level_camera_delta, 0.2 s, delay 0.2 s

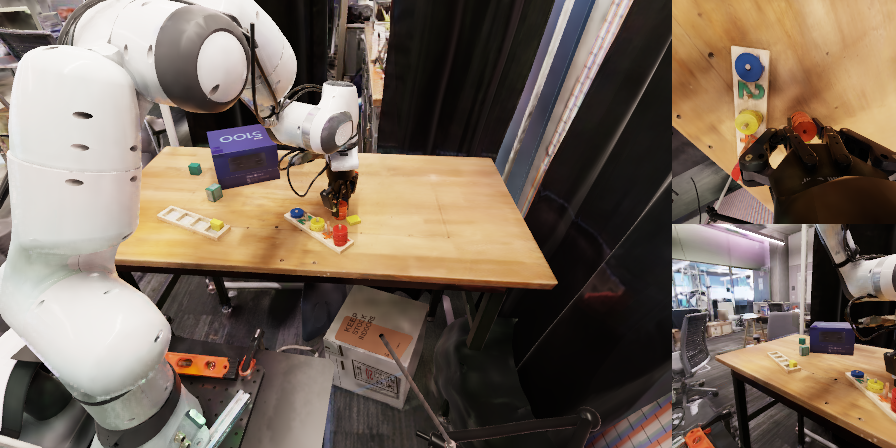R 11 582 794, 0 100 0, 61 0 79, 36. Camera 603, 0 62 78, 100 0 0

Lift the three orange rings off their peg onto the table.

R499500499500500500519
